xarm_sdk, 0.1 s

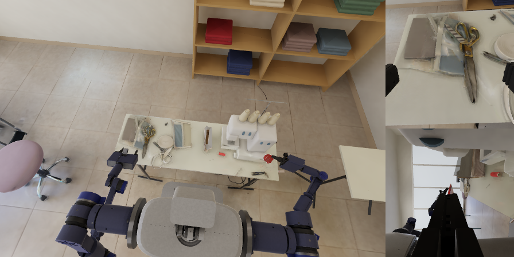R 428 -473 209, 31 95 -5, 2 -6 -100, 0. L 383 427 170, 80 0 -60, -2 -100 -3, 82. Camera 19 9 1312, 44 3 -90, 11 -99 2
right.set_servo_cartesian([427.5, -473.0, 209.3, -93.1, -2.2, -18.1])
right.set_gripper_position(0)
left.set_servo_cartesian([382.6, 427.4, 169.7, -176.8, -52.8, -4.0])
left.set_gripper_position(850)

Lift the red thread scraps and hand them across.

right.set_servo_cartesian([428.5, -462.4, 201.5, -92.9, -1.6, -18.1])
left.set_servo_cartesian([382.6, 427.4, 169.6, -176.8, -52.8, -4.0])
